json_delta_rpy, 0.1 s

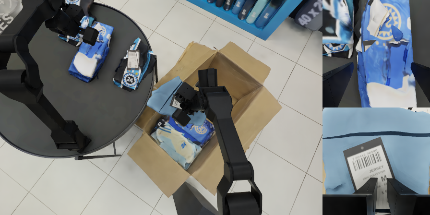R 365 35 69, 3 43 -90, 100 -8 0, 7. L 365 542 111, 25 8 -96, 21 -98 -3, 86. Camera 147 0 753, 21 14 -97, 55 -84 0

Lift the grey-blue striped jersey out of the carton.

{"right": {"position": {"x": 0.2, "y": 3.6, "z": 3.1}, "rotation": {"roll": 0.1, "pitch": 0.1, "yaw": 0.3}, "grip": 0.00}}
